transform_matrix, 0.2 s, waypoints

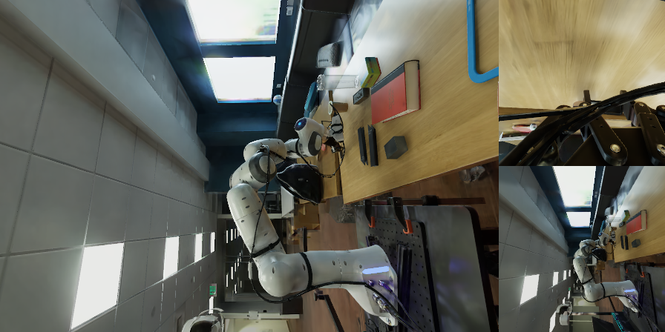R 534 464 67, -12 64 -76, -98 -21 -1, 42. Camera 193 -828 516, 18 98 4, 0 4 -100
matrix: 0.163 -0.979 -0.125 0.534 -0.739 -0.205 0.642 0.464 -0.653 -0.013 -0.757 0.067; gripper: 0.042

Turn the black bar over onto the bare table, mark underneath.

matrix: 0.160 -0.980 -0.119 0.528 -0.786 -0.200 0.585 0.465 -0.597 0.000 -0.802 0.032; gripper: 0.003
